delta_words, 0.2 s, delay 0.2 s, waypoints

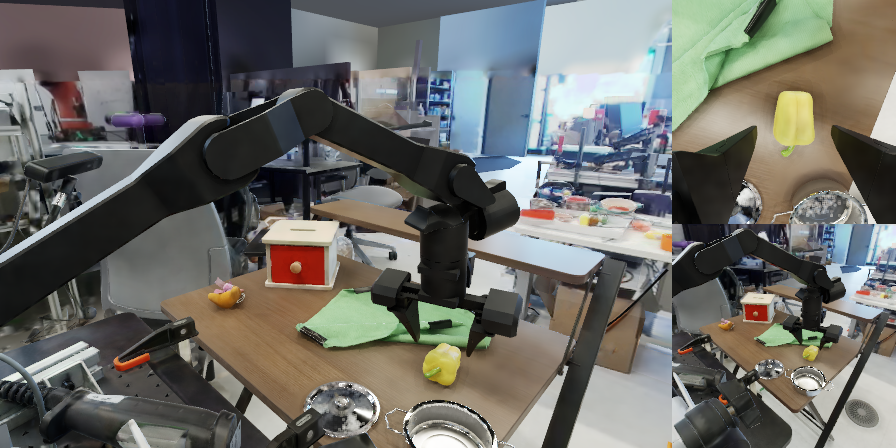R 148 309 481, 11 98 16, 86 -1 -50, 69. Camera 368, 0 28 96, 100 0 0

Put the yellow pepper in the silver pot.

R right 4 down 24 away 4 tipright 1 close 2
